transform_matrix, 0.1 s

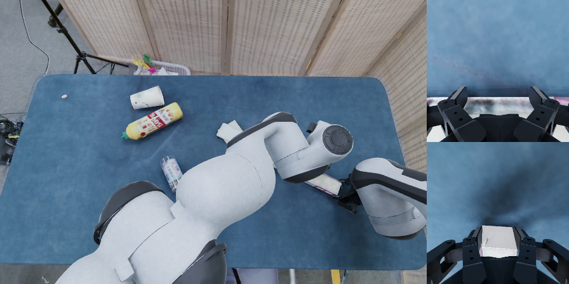R 445 -416 27, 22 27 -94, -91 40 -10, 43. L 540 -298 28, 18 -8 -98, -41 -91 0, 85. Camera 242 -17 877, 37 3 -93, 8 -100 0
right matrix: -0.350 -0.910 0.221 0.445 -0.874 0.403 0.272 -0.416 -0.337 -0.098 -0.936 0.027; gripper: 0.043
left matrix: 0.894 -0.410 0.183 0.540 -0.402 -0.912 -0.079 -0.298 0.199 -0.003 -0.980 0.028; gripper: 0.085

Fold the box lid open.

right matrix: -0.350 -0.910 0.222 0.445 -0.874 0.403 0.272 -0.416 -0.337 -0.098 -0.936 0.027; gripper: 0.003
left matrix: 0.895 -0.407 0.185 0.527 -0.399 -0.913 -0.080 -0.293 0.201 -0.002 -0.980 0.028
